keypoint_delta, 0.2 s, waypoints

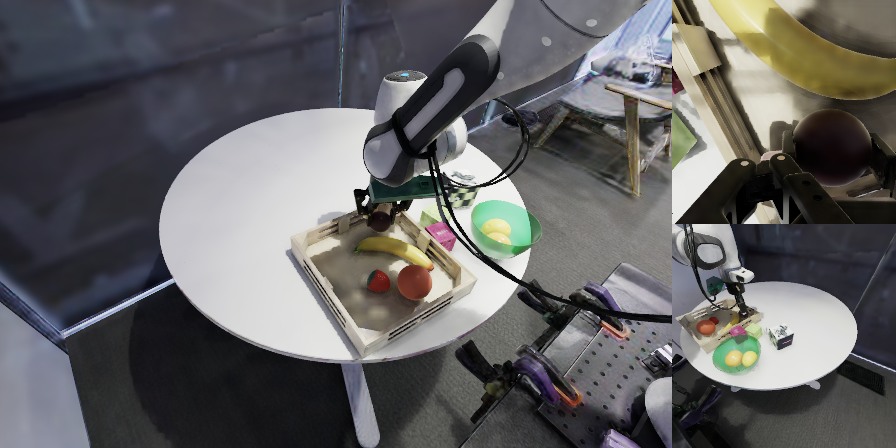R 117 566 582, -1 100 0, -99 -1 -15, 54. Camera 613, 1 70 71, 100 -2 0

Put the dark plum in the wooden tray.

R495515503462500493541501505
